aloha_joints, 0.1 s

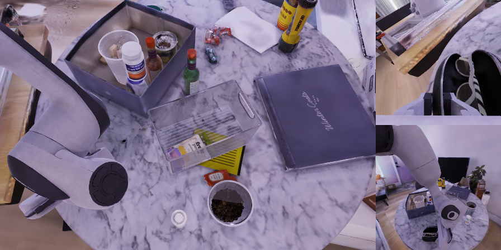R joints -34 36 -2 -123 -10 117 -112, 301 -259 72, -63 25 -74, 66 67 -33, 12. Camera 593 -433 670, 3 45 -89, 100 -7 0
[-0.599, 0.625, -0.038, -2.147, -0.168, 2.044, -1.960, 0.16]

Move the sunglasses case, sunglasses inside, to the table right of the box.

[-0.586, 0.659, -0.051, -2.109, -0.177, 2.033, -1.924, 0.13]
